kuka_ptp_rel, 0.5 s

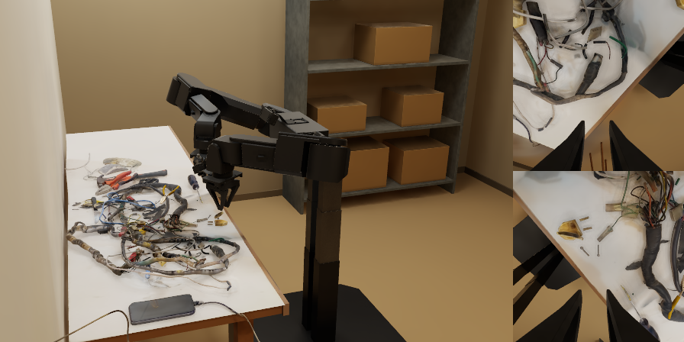R joints -110 14 96 -117 -116 -42 77, 423 12 141, 0 0 -100, 85 -53 0, 24. L joints 129 -64 -121 116 107 -7 -87, 443 284 163, 0 -1 -100, -82 -57 1, 25. Torso joints 144. Base. Camera 795 1706 798, -28 -90 -34, -95 30 0

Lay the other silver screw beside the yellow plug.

R: PTP_REL {A1 -0.23, A2 0.05, A3 -0.07, A4 0.00, A5 0.00, A6 0.00, A7 -0.02}
R: GRIP(25.8)
L: GRIP(25.6)
